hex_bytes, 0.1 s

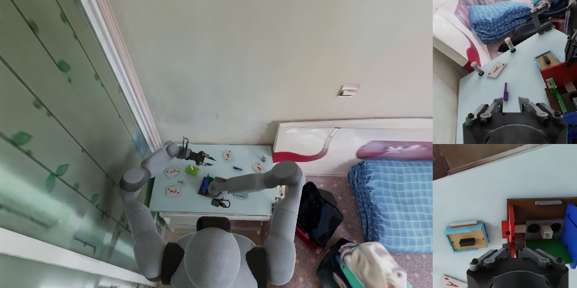R 25 1316 570, 10 91 41, -96 -2 29, 8. L -33 1258 716, 84 54 -1, -28 42 -86, 27. Camera 1396, -1 83 56, 100 2 0

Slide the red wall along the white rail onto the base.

7FF81A800800800800FFF800800800800800800B0C
